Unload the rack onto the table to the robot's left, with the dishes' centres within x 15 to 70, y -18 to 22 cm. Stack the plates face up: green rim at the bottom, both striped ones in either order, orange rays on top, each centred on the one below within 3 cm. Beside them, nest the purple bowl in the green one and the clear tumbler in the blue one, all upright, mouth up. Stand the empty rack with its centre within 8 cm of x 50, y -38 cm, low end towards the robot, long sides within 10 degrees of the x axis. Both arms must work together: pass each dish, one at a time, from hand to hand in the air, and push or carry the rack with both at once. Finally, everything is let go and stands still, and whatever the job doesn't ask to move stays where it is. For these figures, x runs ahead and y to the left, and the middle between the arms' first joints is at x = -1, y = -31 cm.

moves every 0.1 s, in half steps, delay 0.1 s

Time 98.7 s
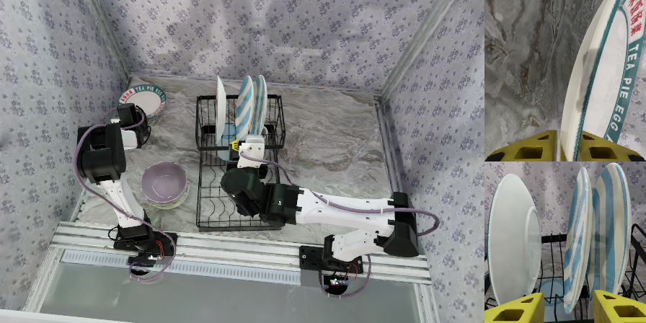C561 R500644349494517598599510504027 L402719426484556581489417555007

L498488510
L500494506
hold
hold
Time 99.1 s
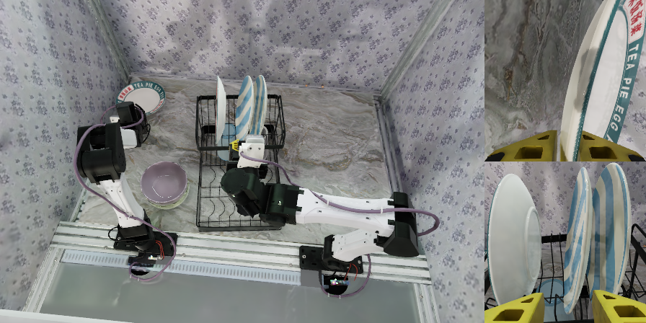C561 R500644349494517598599510504027 L401717428483554583489416553007

L501504499
hold
hold
hold
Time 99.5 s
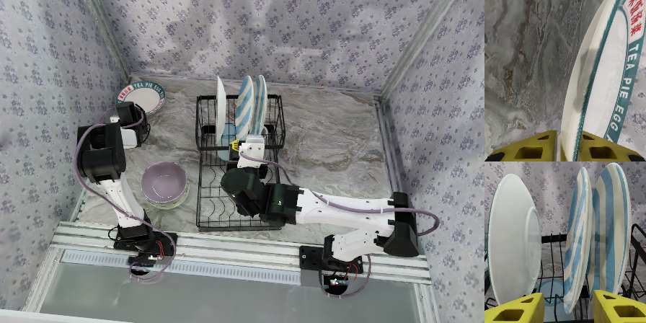C561 R500644349494517598599510504027 L401717428483554582488416553007

R503502519500508500500 L501522499
R508502539500514500500 L501542499
R511504560500522500500 L500558497
R509502570499526501500 L502566493
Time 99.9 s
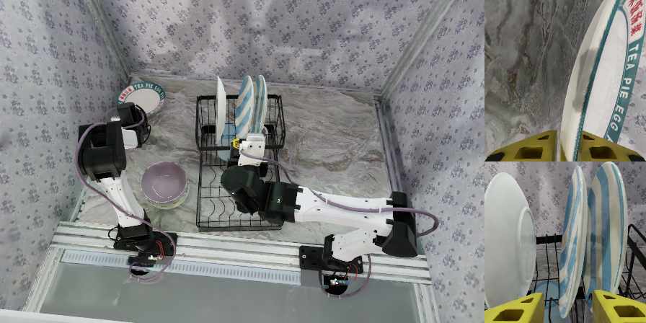C561 R501646354500517598600507499027 L401722429483554582488416553007

R506492567501524504500 L502556490
R506488561502522506500 L503546489
R509492556501520504500 L504530486
R507490553502520506500 L504520483
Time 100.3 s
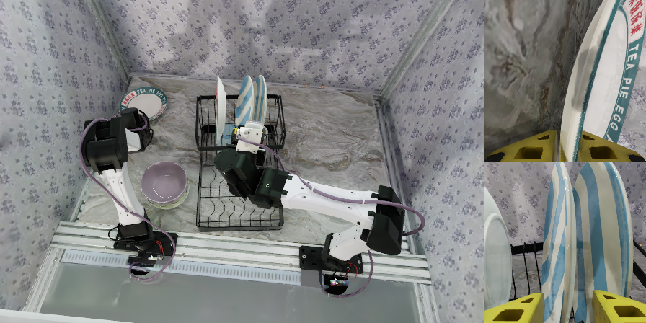C561 R503647364512518598599506487027 L401728430483554582488416553007

R504488537502514506500 L505514482
R500488521502508506500 L504516480
R502488511502506506500 L505520479496500501514
R502488511502506506500 L504522478494500500509
